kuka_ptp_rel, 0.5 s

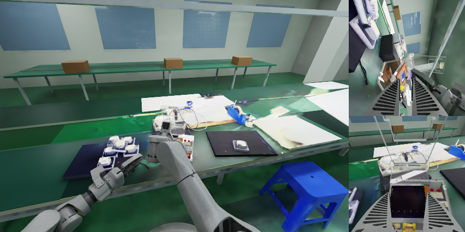R joints -57 19 -31 -91 21 -45 -56, 512 50 167, 82 -10 -57, -13 -99 -1, 88. L joints 84 42 11 -81 -104 23 -38, 400 207 134, 81 -59 1, -12 -16 98, 30. Base. Camera -117 26 685, 87 0 -50, 0 -100 1

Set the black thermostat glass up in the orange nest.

R: PTP_REL {A1 0.26, A2 -0.14, A3 0.10, A4 1.27, A5 -0.08, A6 1.08, A7 0.50}
R: GRIP(77.3)
L: PTP_REL {A1 -0.04, A2 0.22, A3 0.00, A4 0.37, A5 0.68, A6 -0.16, A7 -0.63}
L: GRIP(29.3)
